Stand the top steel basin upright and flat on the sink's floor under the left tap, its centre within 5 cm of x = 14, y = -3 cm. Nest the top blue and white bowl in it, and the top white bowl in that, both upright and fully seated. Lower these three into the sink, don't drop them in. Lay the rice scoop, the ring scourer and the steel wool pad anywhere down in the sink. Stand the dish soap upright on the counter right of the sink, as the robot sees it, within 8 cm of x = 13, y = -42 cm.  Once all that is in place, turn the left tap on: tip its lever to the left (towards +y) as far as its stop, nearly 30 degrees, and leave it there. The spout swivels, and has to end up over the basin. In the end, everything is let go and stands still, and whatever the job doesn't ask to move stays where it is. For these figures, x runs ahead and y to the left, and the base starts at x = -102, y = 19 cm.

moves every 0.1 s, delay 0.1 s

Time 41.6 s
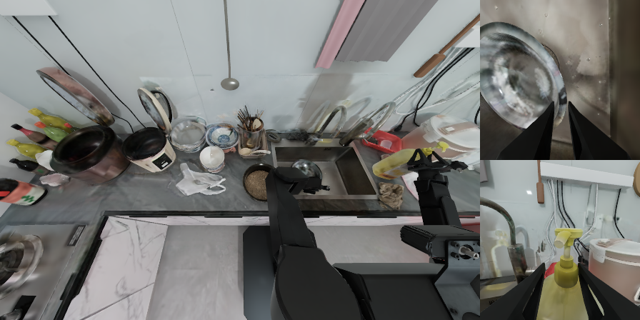C560 R713633338520476595598500479052e693649216 L609723326515595526478529407023e542628304

hold
hold
R499501496500500500509 L499493499
R498502491500500500509 L499485497
R495505478500500500506 L500474497
R491505469 L495471500
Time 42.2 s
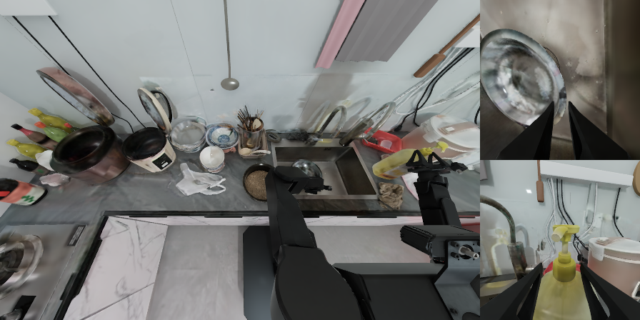C560 R713635336521478595598500479061e692649213 L610719325514595526479529407023e541626305

R489498468501499500500 L494466503
R490494472500499500500 L496464503
R493494479 L499471503e484491505
R497495481499501501500 L496471503e483491505
R501496479496503502500 L492470503501499499500
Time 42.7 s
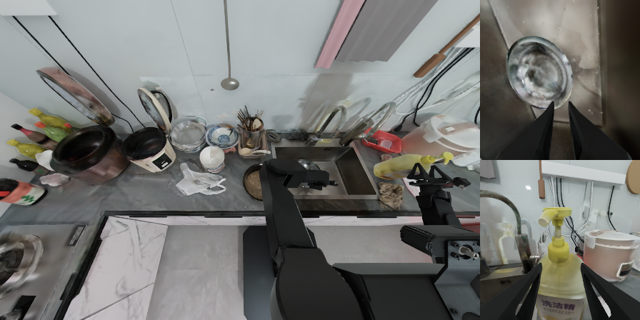C560 R710639322522481596598500478062e689648199 L609703326514595526479529407023e534619309

R501496481496502502500 L492472504
R501496483496502503496 L490470506
R504495483494504503500 L485470503501499500500
R502494486496503502500 L485476503
R499489488497501501500 L481478503
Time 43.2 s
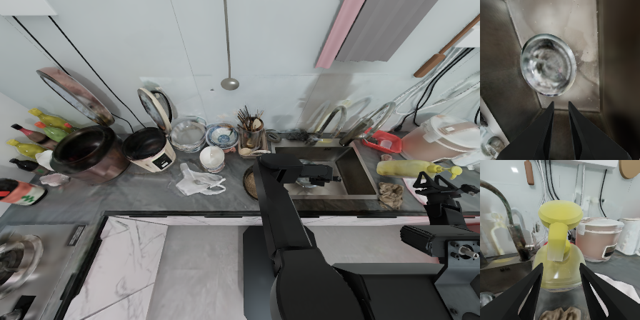C560 R714645312530497595596503471058e687646190 L605689328514595528480530407023e526613311

R501482490497502502500 L476477501500498500500
R500477492500501500500 L477480504
R498476494500500499495 L477481505501498499500
R500479492498501501495 L474480501500498500500
R499478493499501500500e499497494 L473481501
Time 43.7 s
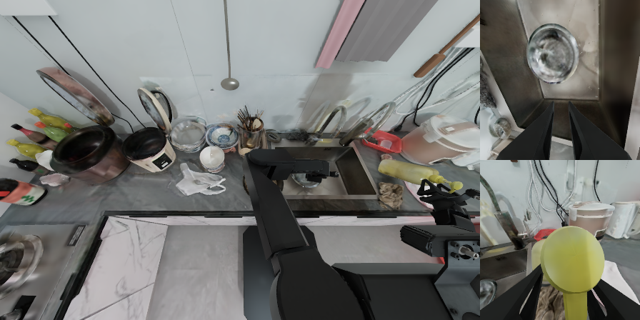C560 R717649304535513593593504464055e686643184 L595680328513595528483530406023e515607312

R499478494499501499500e499498496 L472479504502497500500
R499478494500501501500 L472478502501497499500
R499479493500501500500 L473480501
R499480493498501500495 L470479504501497500500
R499481493497501501495 L469479503501497500500
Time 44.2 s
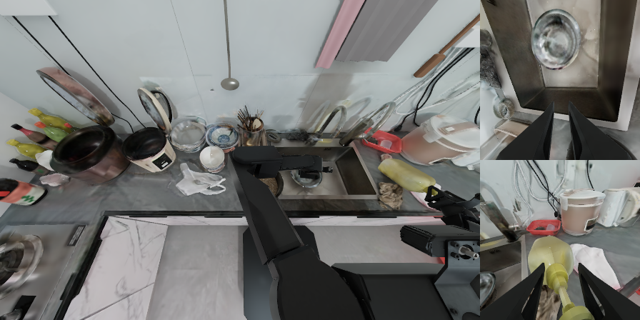C560 R720650296540527588590505457052e685640179 L582670330512595529487531406023e501600310

R499479495499501500500 L472481502502498500500
R500480494499501500500 L469482504502497500500
R500482492497501500500 L469482502501497500500e473479490
R501482494498501499500 L470484503501497500500e475479490
R500484494498501500495 L468484504502497501500
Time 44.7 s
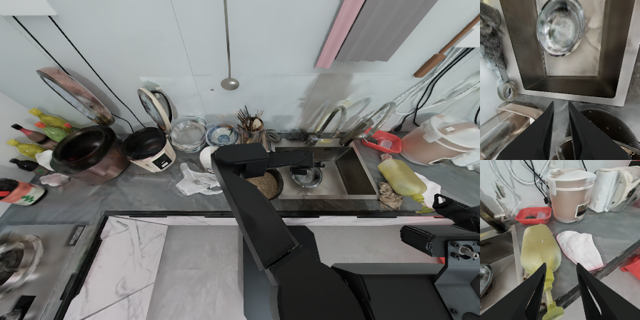C560 R723653287544542579586504450048e685637174 L568660332511594532492533406023e488593305

R502485492496502502495 L466488501500497501500
R502485493497502500500 L469490501500497501500
R502487494498502500500 L468489504501496500500
R502491493497502501500 L467489503501497500500
R503491493498502500500 L467489503501496500500
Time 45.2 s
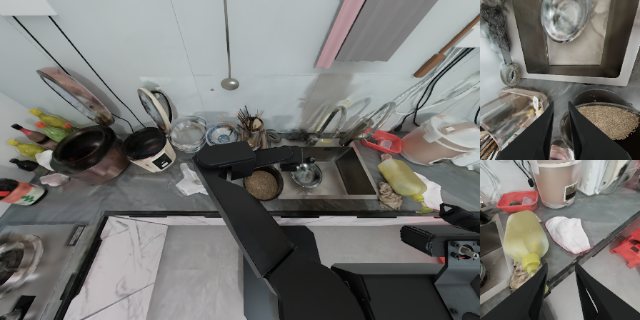C560 R726657277547556568581503441044e684633170 L554655333509594533496533406023e477586299

R503496493498503501500 L467488505501495500500
R505501491498504502500 L467489503501496500500
R505501491499504502500 L467490504502496500500
R507508488499506502500 L465490505502496500500
R508512488499506502500 L466490505501496500500
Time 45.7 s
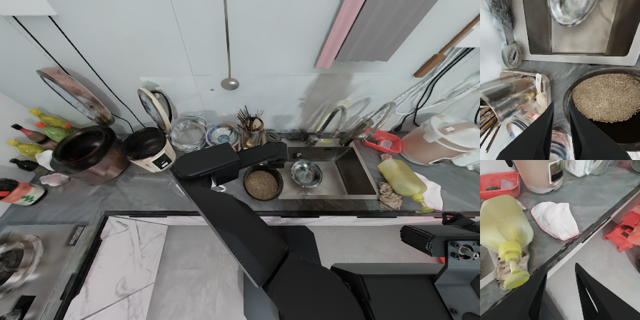C560 R729663268550565557575501434044e683631167 L538650335507594534502534406023e465582290

R507515489499506502500 L464490507501495500500
R507517489500506502500e489512500 L463491509502494500500
R506518489500506502500e488514501 L461492512502493500500
R508519489501507502500 L460492513502493500500
R505506503503503500500 L472494511502495501500
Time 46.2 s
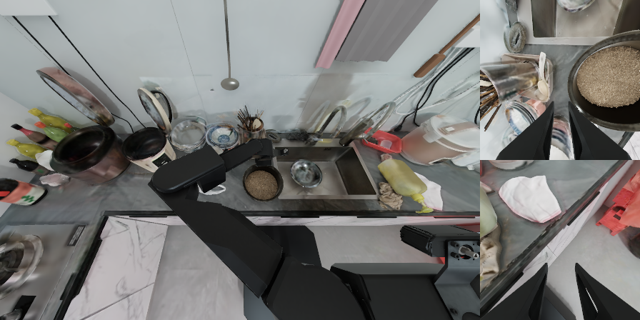C560 R733676257552572546566501425044e678633165 L525646336506593535506535406023e458579281

R506506504502503500500 L473496512502495501500
R507510501502505501500 L470496514502495501500
R509518495501507502500 L459495517502492501500
R507521494501507502500 L458495519502492501500
R506521497502506502500 L461497520502493501500
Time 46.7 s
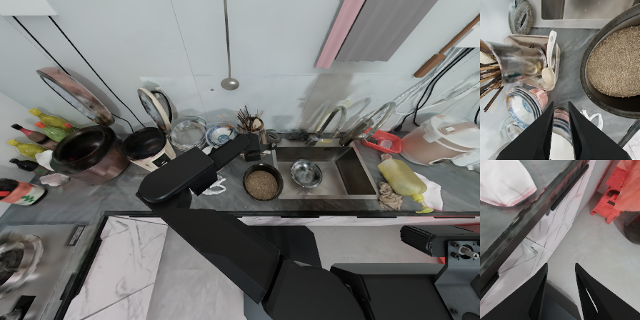C560 R736687248552577536556500417044e675636165 L512644341505593536512536407023e454577276

R506519499502505501500 L465498519502493501500
R505521500502504501500 L464498518503492502500
R503523502502504502500 L465498518503493501500
R502520504502504502500 L468499516502494501500
R501521507502503502500 L466499517502493502500
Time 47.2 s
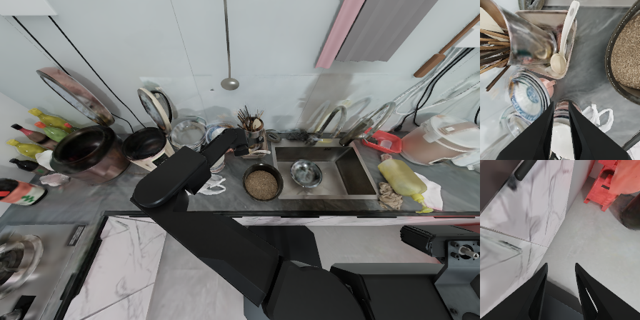C560 R737705238551582525546498411044e671641166 L498644349502592539520538410023e452576273

R500523508502503501500 L466499518502493501500
R499519510503502501500e494517514 L469499516501494501500
R497521512503502502500 L470502515501494502500
R498523512503502501500 L472505517502495502500
R500517514503501500500 L477506513501496501500
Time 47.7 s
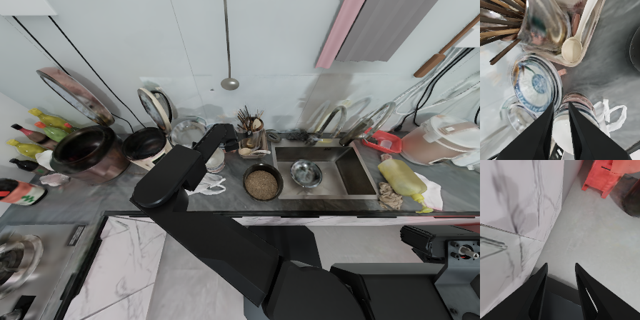C560 R735718233548585520541499409044e668646169 L487644355499592540527539412023e452576273

R497519514503501501500 L481517511500497501500
R496522515503500501500 L486527511
R497517517503500500500 L491528507498499502500
R496518517503500500500 L495522500497499502500
R497521517503500500500 L498512499
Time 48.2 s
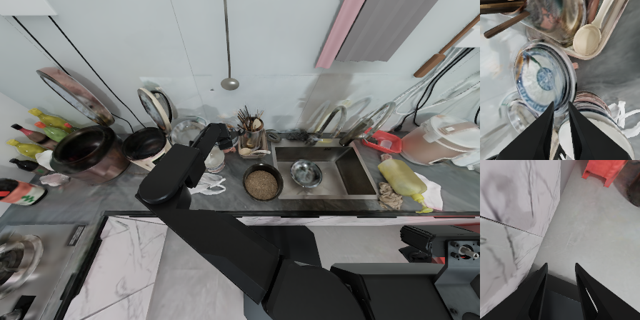C560 R730734231544588517538498408044e666651174 L479648362497590543530542414023e453578275

R499514518503500501500 L499509499
R498515518503500501500 L500509499
R500518518504500500500 L500509498
R497524518503501501500 L501509498
R496523518503501501500 L500509498
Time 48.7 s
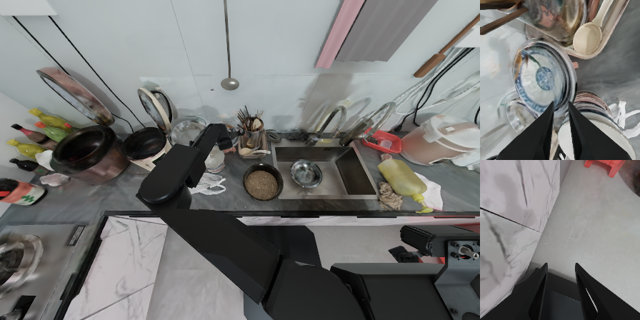C560 R726747229541590514538498407044e665655179 L478649362497590543531542414023e453578275

R497521518503501501500 L500506499
R498520517 L499503500
R499519519503501500500
R499518518503501501500
R501516519503501501500
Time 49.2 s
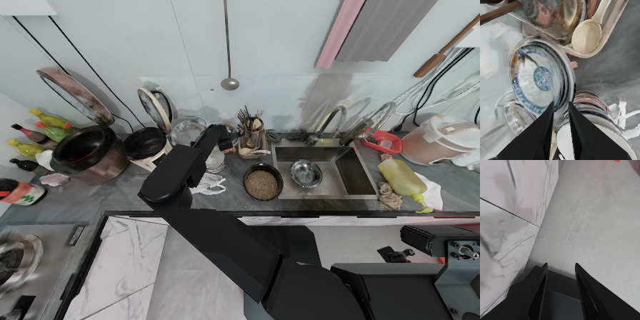C560 R721761227537592512536498407044e665659186 L478651362496591542530541414023e454578276

R503513519503501500500
R507504521504500498500
R509502522504500498500
R510502523504500498500
R510503525504500499500
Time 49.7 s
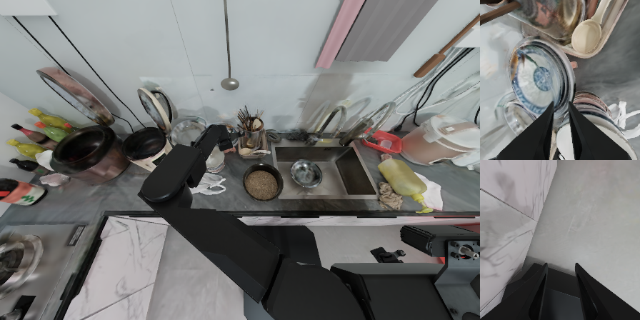C560 R716769225534594510535497406044e665662191 L478651362496591542530541414023e454579276

R513497527505500498500
R516495525505500497500
R518494525505500496500
R517496526504500497500
R517496528505499497500
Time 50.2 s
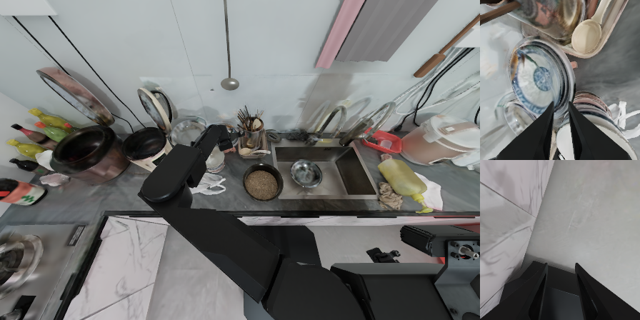C560 R713774224532594509534497406044e665663195 L478651362496591542530541414023e454579276

R519495527505499496500
R520493525504500496500
R519491525504500496500
R520489528505499496500
R521488529506499496500
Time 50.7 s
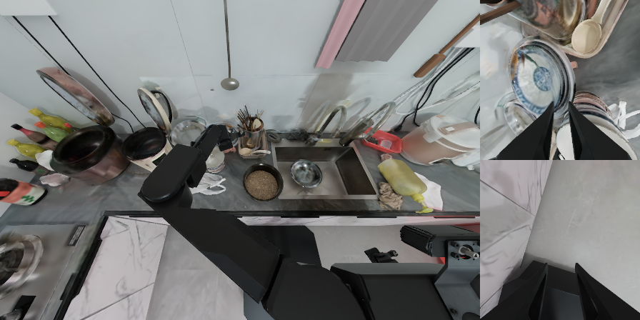C560 R713776224531595508534497406044e666664197 L478651362496591542530541414023e454579276

R521488529506499496500
R521488528505499496500
R517490524504500497500
R509494514503500498500
R503498506
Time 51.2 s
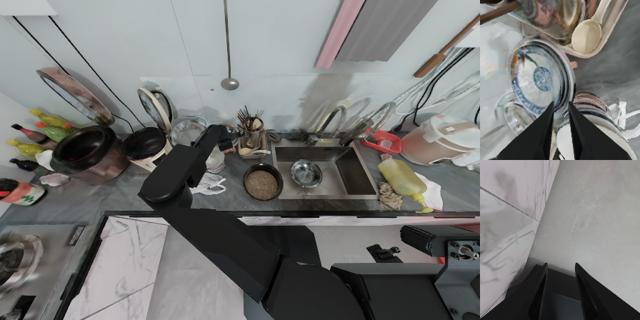C560 R717774230534593512534499406044e668664199 L478651362496591542530541414023e454579276

hold
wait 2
L502503502
L503505504
L505510508
L505513511499500500500
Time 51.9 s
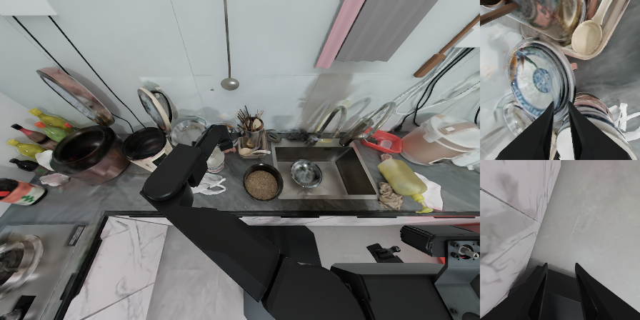C560 R717773231534593513534500406044e668664199 L479652363496591542530541414023e455579277

L503514509
L500512507
L496508503500499500496
L496507502
L497507500499499501488
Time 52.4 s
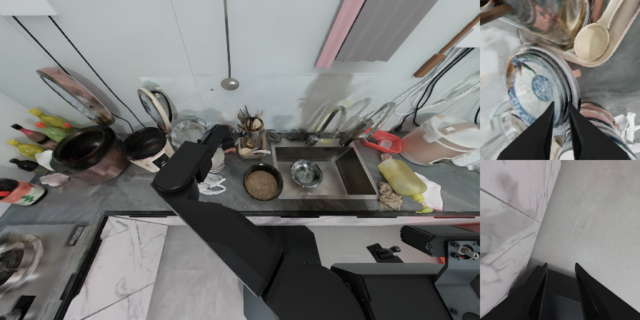C560 R717773231534593513534500406044e668664199 L481656367497591542529541414022e458581282

L497507499499500501491
L498506498499500500492
L497505498
L498505498499499501494
L498504498
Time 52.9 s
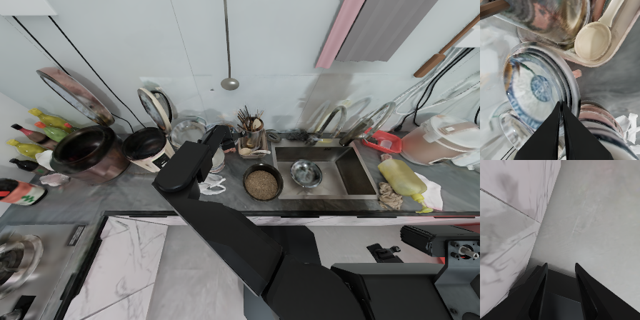C560 R717773231534593513534500406044e668664199 L481657367497591542529541414005e458581282

L499504497
L498504497
L498504497
L498492497
L498481496
L500466495
L500454495
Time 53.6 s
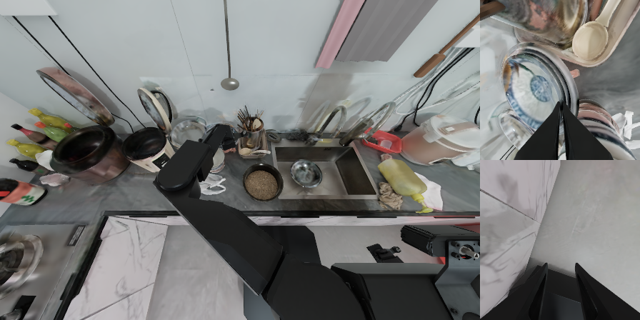C560 R718773230534593512534500406044e668664199 L482657366495592538529538412004e458581282

L497443490504500498497
L496439485505500498498
L498453492506501498498
L501469502507501498498
L503478507505500499498
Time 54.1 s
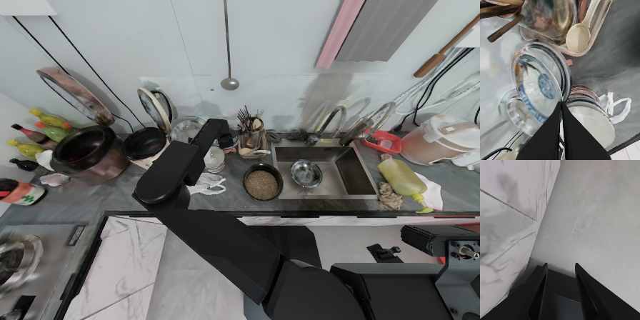C560 R718773230534593512534500406044e668664199 L480643358495593536529536411003e453575275

L503478507505500499498
L502478507505500498498
L503479507505501498498
L501480507505500499498
L500487504503500499498
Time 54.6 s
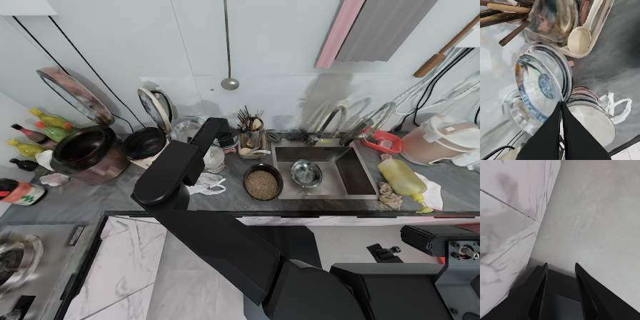C560 R718773230534593513534500406044e668664199 L480640359496592539529538412003e453574274

L499495501
L498499500
hold
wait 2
L498494494501502500498
L498489488502505500498
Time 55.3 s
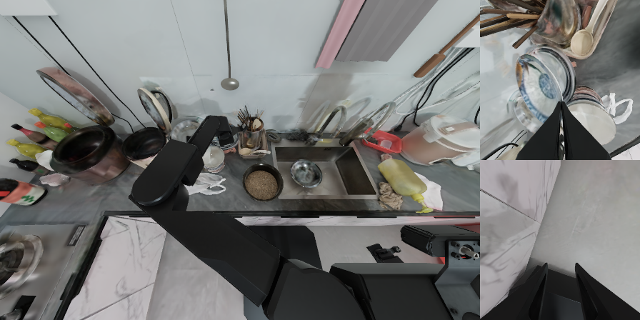C560 R718773230534593513534500406044e668664199 L480638359497592540528539413003e452573272

L496481477504510500498
L496476470505514501498
L500477467505514500498
L505480469505513500498
L515488469503512501498
